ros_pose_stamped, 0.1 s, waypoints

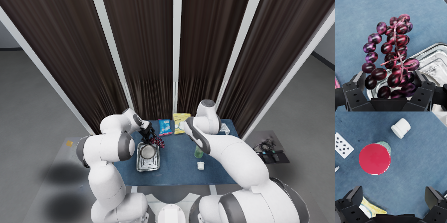R 419 -171 297, 2 3 -100, -67 74 1, 85. L 487 156 134, -21 -52 -83, -92 38 0, 67. Camera -105 2 1150, 66 3 -75, 1 -100 -3
right_pose: {position: {x: 0.4194, y: -0.1705, z: 0.2971}, orientation: {x: -0.358, y: 0.934, z: 0.011, w: 0.017}}
right_gripper: {position: 0.0850}
left_pose: {position: {x: 0.4866, y: 0.1561, z: 0.1337}, orientation: {x: 0.530, y: -0.795, z: 0.164, w: 0.244}}
left_gripper: {position: 0.0665}

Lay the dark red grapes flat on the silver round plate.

right_pose: {position: {x: 0.3994, y: -0.1896, z: 0.2973}, orientation: {x: -0.360, y: 0.933, z: -0.001, w: 0.002}}
left_pose: {position: {x: 0.4858, y: 0.2161, z: 0.0837}, orientation: {x: 0.527, y: -0.799, z: 0.158, w: 0.241}}
left_gripper: {position: 0.0263}
